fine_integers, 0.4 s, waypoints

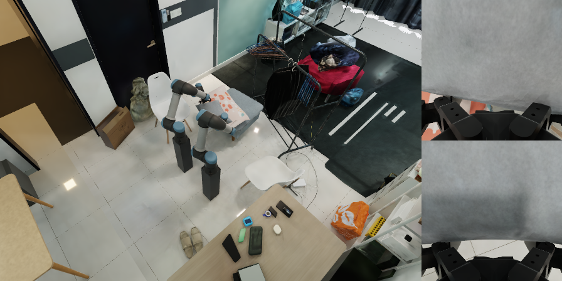R 419 60 630, 9 26 -96, 93 -36 -1, 85. L 564 459 582, 7 -47 -88, -95 25 -21, 85. Camera -817 -1176 2728, 39 45 -80, 75 -66 0
41867,6022,63005,-24390,-16728,-3315,8497,56441,45854,58157,16798,-22892,6440,8470

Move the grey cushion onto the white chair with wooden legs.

42039,3583,63345,-24115,-16967,-3543,8493,57294,42725,58362,16552,-23085,6506,8456
